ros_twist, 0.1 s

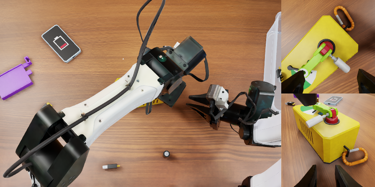R 271 -124 59, 37 89 -27, 92 -39 0, 21. L 296 -28 124, 26 -2 -96, -55 -83 -13, 59. Camera 19 35 906, 31 -2 -95, -1 -100 1

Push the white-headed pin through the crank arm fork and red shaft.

right_twist: {linear: {x: 0.000, y: 0.000, z: 0.000}, angular: {x: 0.00, y: 0.00, z: 0.00}}
right_gripper: {position: 0.020}
left_twist: {linear: {x: 0.019, y: 0.004, z: -0.002}, angular: {x: 0.23, y: 0.21, z: -0.59}}
left_gripper: {position: 0.066}
